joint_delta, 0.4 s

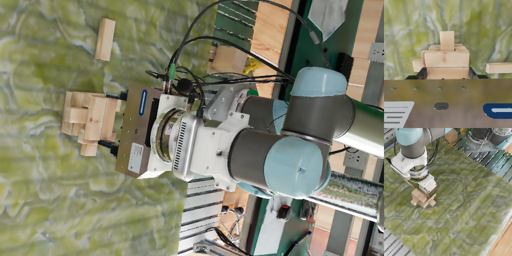R joints -10 -81 101 -111 -90 -7, 545 23 75, 0 0 -100, -3 -100 0, 74. Camera 1069 -63 640, -80 10 -59, -59 -17 79

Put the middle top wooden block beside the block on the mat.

R476479435588501468488
